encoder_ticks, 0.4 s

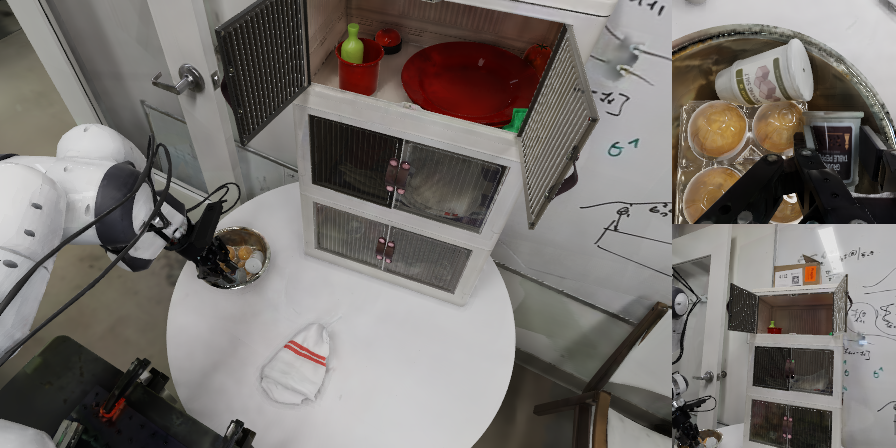R joints 26 81 7 -76 -61 127 -39, 530 198 74, 18 -60 -78, -89 -43 13, 35. Camera 131 -338 1100, 53 29 -80, 49 -87 0
2345,2968,2124,1178,1352,3490,1607,35

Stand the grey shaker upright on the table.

2334,2969,2127,1174,1350,3515,1606,0
